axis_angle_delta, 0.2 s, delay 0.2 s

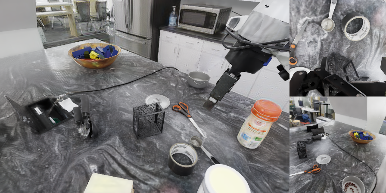R 412 188 219, 26 13 -96, 6 99 15, 89. Camera 385 581 473, 42 -70 -58, -84 -54 4

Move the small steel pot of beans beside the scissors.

position: 2.2 -5.1 -0.2; rotation: 0.01 0.30 -0.95 7.9; gripper: 8.3
